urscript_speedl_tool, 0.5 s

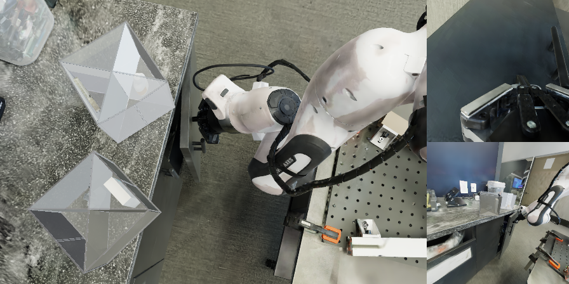R -40 962 265, -50 85 17, 2 21 -98, 2. Camera 1208, 0 98 21, 100 0 0

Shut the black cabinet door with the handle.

speedl(in_tool([-0.022, 0.000, 0.014, 0.01, -0.02, 0.13]), a=5)
rq_move(248)
